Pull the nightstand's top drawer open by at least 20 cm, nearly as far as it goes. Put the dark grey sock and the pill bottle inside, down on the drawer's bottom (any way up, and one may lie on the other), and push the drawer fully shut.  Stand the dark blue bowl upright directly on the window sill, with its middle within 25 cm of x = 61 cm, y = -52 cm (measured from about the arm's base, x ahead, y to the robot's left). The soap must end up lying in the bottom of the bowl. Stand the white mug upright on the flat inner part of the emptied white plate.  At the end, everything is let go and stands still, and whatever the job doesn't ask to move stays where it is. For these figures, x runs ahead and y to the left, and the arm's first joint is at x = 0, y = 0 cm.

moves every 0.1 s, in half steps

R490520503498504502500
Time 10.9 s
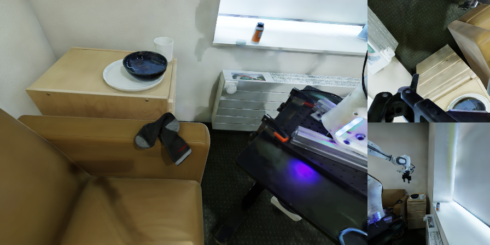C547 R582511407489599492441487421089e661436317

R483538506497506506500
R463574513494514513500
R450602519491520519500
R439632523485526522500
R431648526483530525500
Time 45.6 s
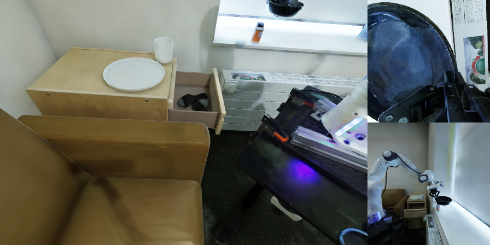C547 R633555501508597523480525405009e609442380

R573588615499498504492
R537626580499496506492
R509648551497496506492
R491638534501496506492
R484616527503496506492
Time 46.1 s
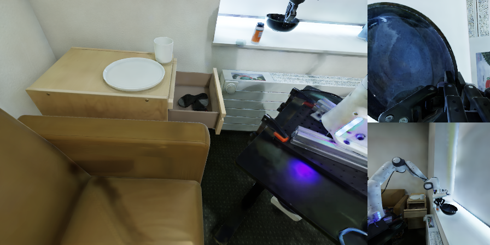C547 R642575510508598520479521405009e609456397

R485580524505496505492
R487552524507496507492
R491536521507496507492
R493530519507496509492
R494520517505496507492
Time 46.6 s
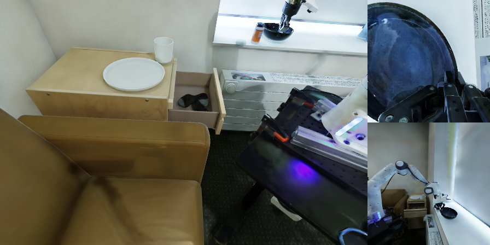C547 R641588511509598520480522404009e607464403

R494512513505496507492
R493510509503496508492
R491510505503498508492
R491510505503498508492
R491510505503498508492
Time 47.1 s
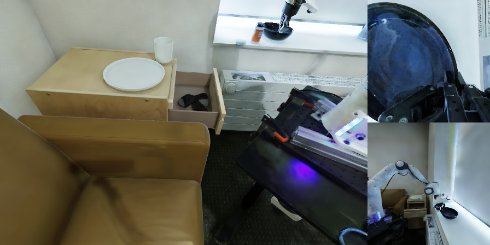C547 R641589513508597522480523405009e608465403

R492510503503496506492
R494508501
R494506499
R495506497
R495506497
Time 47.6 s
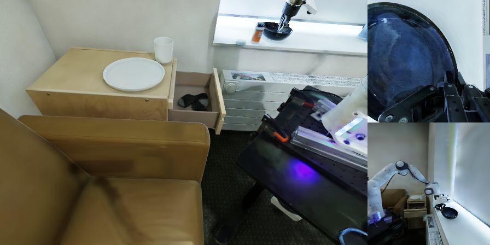C547 R640589514506597523481524405009e609465404

R495504495
R495504495
R497504494
R497504494
R497504494
R497504494
R497504494
R497504494498500500527
R497504494498500500527
R497504496498500500526
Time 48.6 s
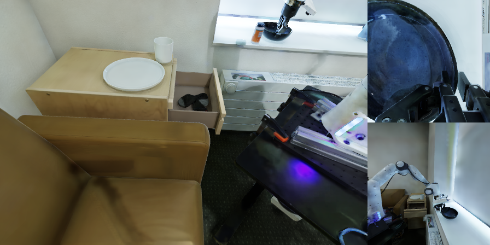C547 R639591513505597523482523404023e609465404

R506496499500502500517
R511460494500502500508
R509426489
R499382476
R484348460
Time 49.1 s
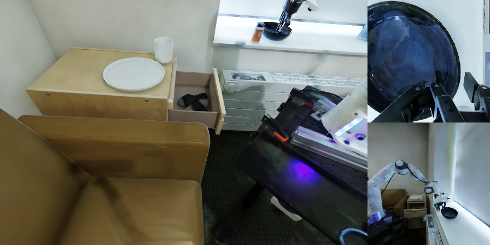C547 R639583514505597524483524405035e608462402

R438360448494504503536
R397388440489508506536
R362440441485510506534
R349478449482512504524
R351502458482512503515
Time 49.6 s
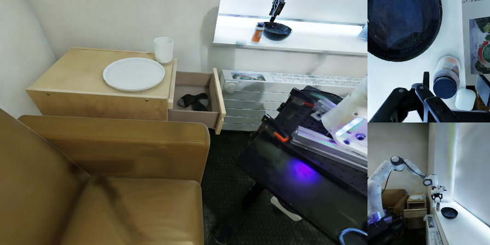C547 R616568507500599517480517403068e604452391

R356510470482514501506
R370508482484512500500
R384506494486512498500
R411506500489512495500
R430504504491510493500
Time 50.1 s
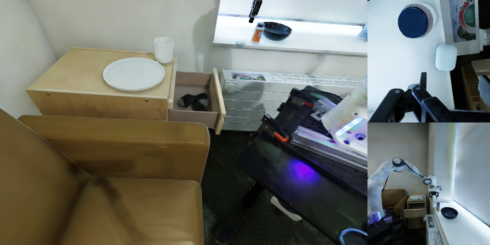C547 R591570502496600508477507403071e598454389

R465502507493508493500
R489500508497508492500
R507496509499508492500
R513496508499508492500
R513494506499506492500
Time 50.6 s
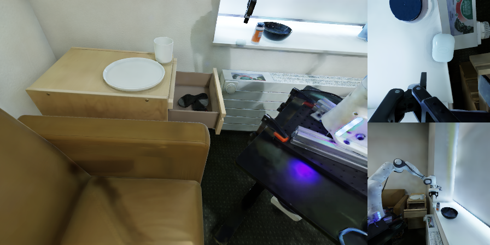C547 R585571502496600506475505403071e596456390

R513494506499506492500
R511494507499506494500
R509496505
R506500503
R504500501
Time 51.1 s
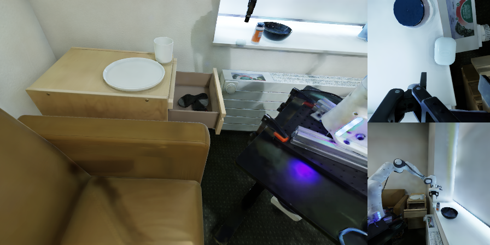C547 R586571503499600506473505404071e596457391

hold
hold
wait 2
R500528500497500496500
R502556502495500493500
R505590503492500489500
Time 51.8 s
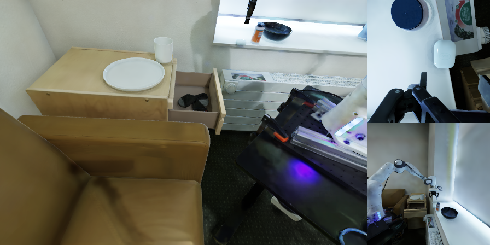C547 R587574503501600504473504404071e595459392

R503614508492500487500
R502622512492500487500
R502620516492500489500
R498598516495500491500
R496576517497498494500
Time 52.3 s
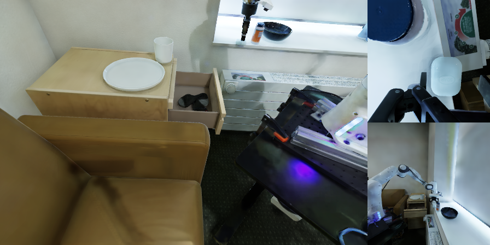C547 R589593502509600498473501404071e590471399

R494552515
R492538513498498500500
R493522511
R493512509
R493504505
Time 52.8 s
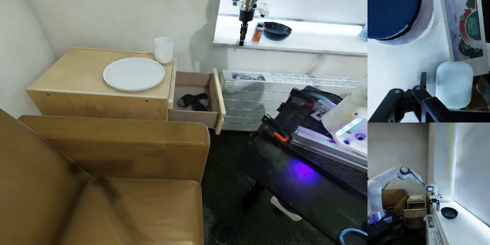C547 R589601504512599497474500403071e590478402

R492502503
R492502501500500502460
R492502499500500502460
R494502499500500502460
R496502501500500502460
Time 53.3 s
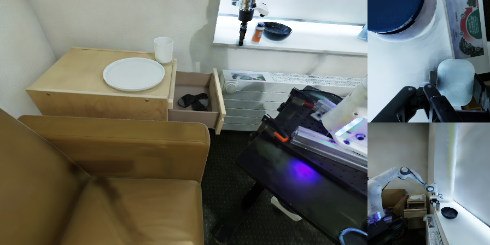C547 R588601504511599497474500403047e590478402

R498504498500500502460
R499504494500500502460
R499476494500500500460
R499446494500500500460
R499408494
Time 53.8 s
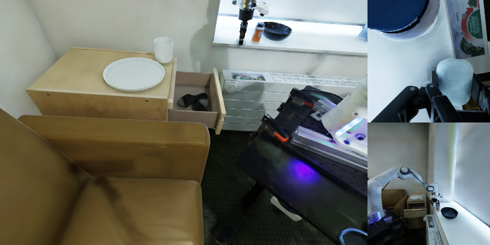C547 R588599505511599498474501403045e591477402

R499376492
R507358489
R512354486
R516372482
R517392477
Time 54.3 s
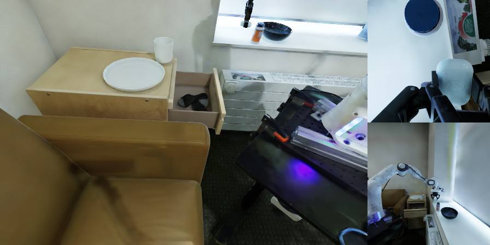C547 R589576507511599498474501403045e594467398

R512432474
R508464473
R504486473
R503494475
R503494479
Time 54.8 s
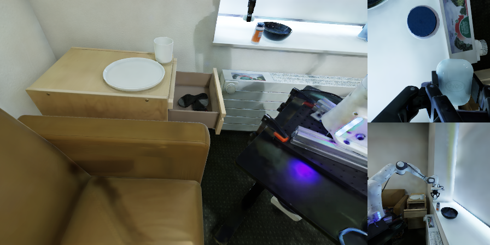C547 R590571506511599497474500403045e596463396

R503492481
R502490484
R500490488
R499492494
R500496500
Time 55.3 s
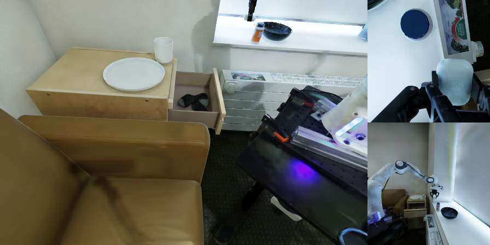C547 R590570504511599497474500403045e595461394

hold
R501502506
R499504506
R499504506
R499504506
R499504506
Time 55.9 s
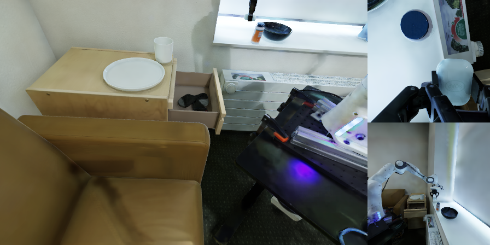C547 R591569504511599497474500403045e595461394

R499504504
R499504504
R499504504
R527506518
R555506533502502502490
R603508558504504501490
R636508578504504501490
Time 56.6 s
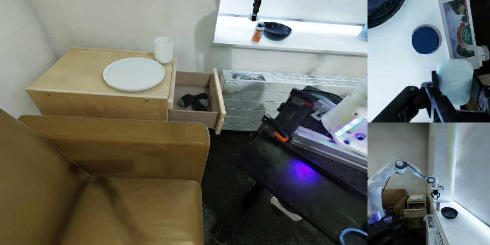C547 R599570507511599499471502404045e598462396

R655508593505504503490
R658510601505504505490
R650512604505504505490
R644516605505502507490
R621548598505502507490
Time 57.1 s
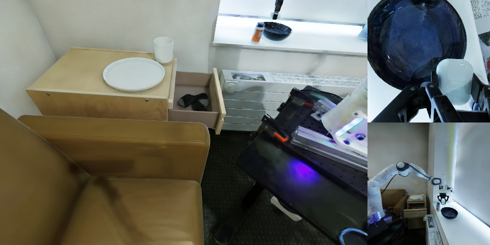C547 R633570523512599503465507407045e611469407

R604578590503500508490
R558610569499498506490
R519632552499496506490
R491620538499494506490
R480600531499494506490
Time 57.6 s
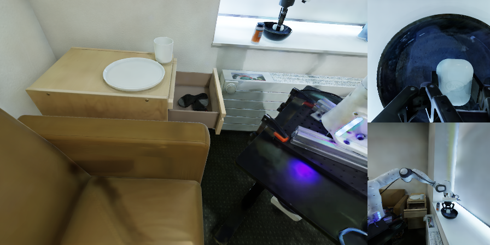C547 R646587531511599503463507407045e619484416

R482574527501494506490
R487556524501496506490
R491536521503498506490
R490520518503498506490
R490512516503500508490
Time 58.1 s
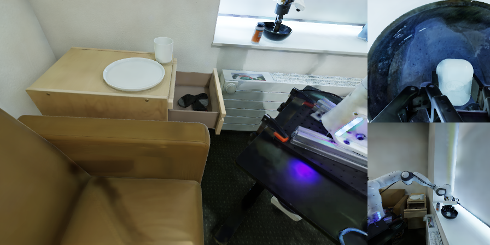C547 R645597533512599503465507407045e620493418

R490506514501500508490
R490506512501500508490
R489508510501500508490
R493508507
R494508503
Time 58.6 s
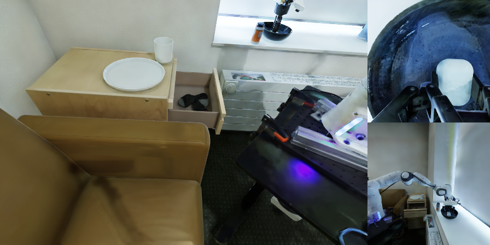C547 R644597534510599504464508407045e621494419

R498504500
hold
R497498496
R499496496
R499498496
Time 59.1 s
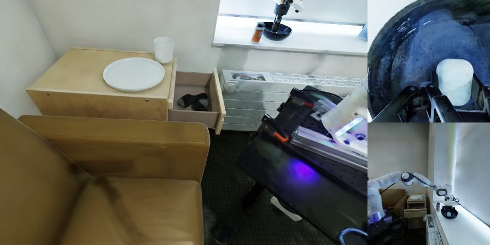C547 R643598535509600504465507407045e621495419

R499498496
hold
hold
hold
R502498498500500498514
R502498498500500498513
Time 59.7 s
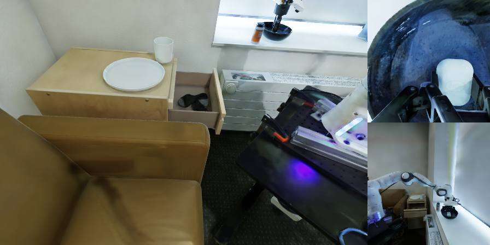C547 R643598534509600504465507407048e621495419

R502498498500500498513
R502498498500500498508
R499466496
R495434495
R491384491
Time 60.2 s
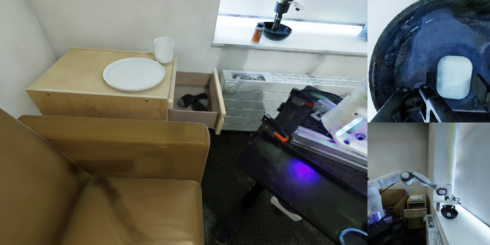C547 R642594535508600505465507407058e621492418

R488348484
R464338461498496500517
R441346440499494504517
R409388410499488508516
R385428387500484512506
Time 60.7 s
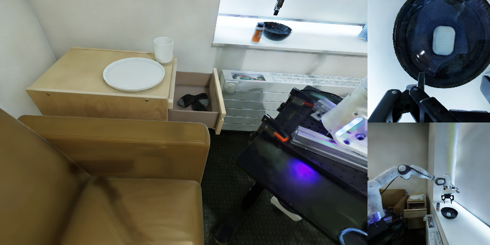C547 R632567533503600507468507406076e617475412

R380462378502482514500
R382480379504482514500
R402488393506486513500
R420488408506488511500
R457490435505492507500
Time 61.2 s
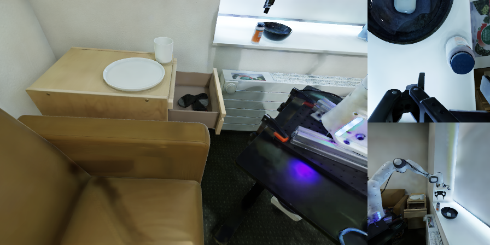C547 R611563517494600507477506403075e611458399

R482492458505496503500
R501494476
R506496487
R505498491
R503498495
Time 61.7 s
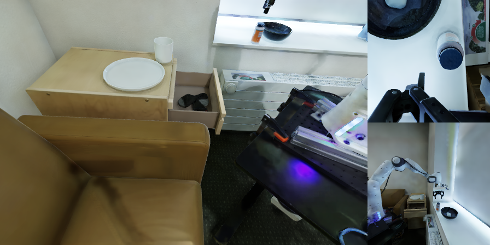C547 R610562513492599508477506403075e612454396

R501496496
R499496496
R502496498
hold
hold
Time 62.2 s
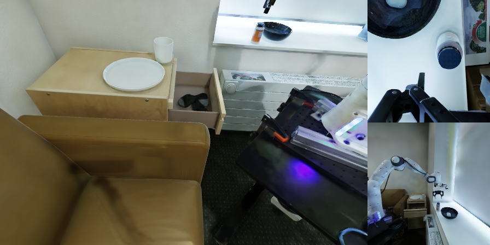C547 R610562512493599509478507403075e612453395

hold
hold
hold
R500536502495500497500
R502572502493498493500
R502608502489496491500
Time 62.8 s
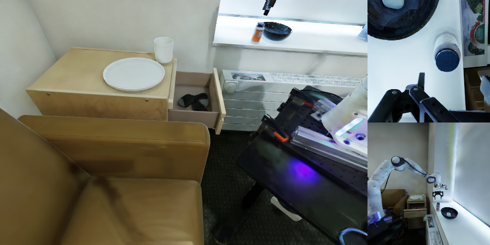C547 R610564511493599508479506402075e612453395

R505632507488496490500
R506626515488496490500
R507610523491496491500
R506582527495498493500
R504560530497498494500
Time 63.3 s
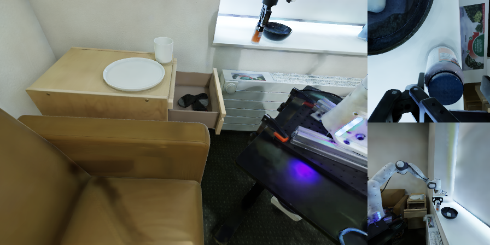C547 R610583510499600501482501402075e608463403

R503542522
R503530520
R503518520
R503512520
R503510520500502500460
